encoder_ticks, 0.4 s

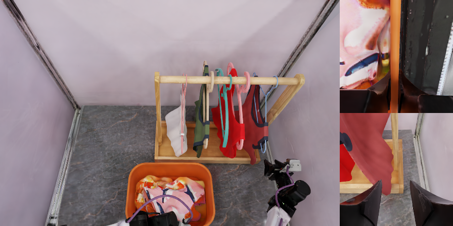R joints -47 71 36 22 -46 -8, 329 -475 208, 99 1 -14, 0 -100 -3, 45. L joints -78 78 61 -46 3 13, 64 17 141, 4 -45 -89, -100 0 -5, 8. Camera -4 6 1178, 52 -1 -85, 0 -100 1
1510,2852,2452,2304,1529,1958,45,1166,2933,2739,1522,2081,2191,8

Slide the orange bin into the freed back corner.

1510,2852,2452,2304,1529,1958,45,1184,2892,2709,1515,2095,2216,0
